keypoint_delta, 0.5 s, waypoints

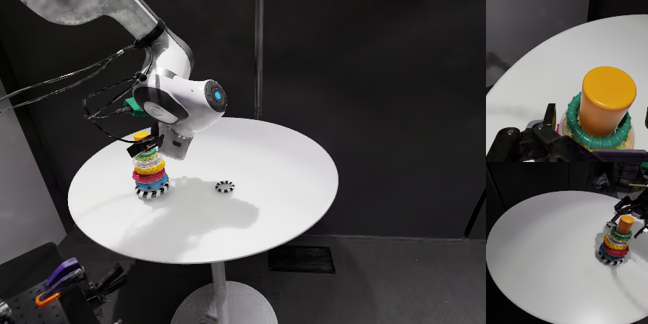R -288 370 731, -68 57 46, 56 0 83, 88. Camera 518, -1 50 87, 100 1 0

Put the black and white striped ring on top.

R582483459503499504499500496
